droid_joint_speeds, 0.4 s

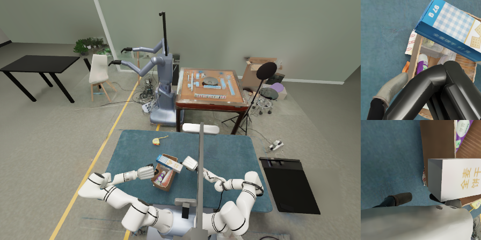R joints 45 -84 21 -100 -84 39 -39, 368 12 180, 8 34 -94, 35 87 35, 33, tips -6 97 117, -26 126 142, -27 78 76, -41 81 68, -55 74 64. L joints -30 -54 -1 -81 138 89 35, 299 243 241, 43 -23 -87, -1 -97 25, 34, tips 7 91 121, 32 120 145, 26 76 79, 40 79 71, 54 82 57. Camera -103 23 1252, 67 4 -74, 7 -100 1

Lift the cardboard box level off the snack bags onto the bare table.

[-0.15, -0.15, -0.03, -0.36, 0.45, 0.13, -0.76, 0.64, 0.000, 0.000, 0.000, 0.000, 0.000, 0.000, 0.000, 0.000, 0.000, 0.000, 0.000, 0.000, 0.000, 0.000, 0.000, 0.00, 0.00, 0.00, 0.00, 0.00, 0.00, 0.00, 0.62, 0.000, 0.000, 0.000, 0.000, 0.000, 0.000, 0.000, 0.000, 0.000, 0.000, 0.000, 0.000, 0.000, 0.000, 0.000]
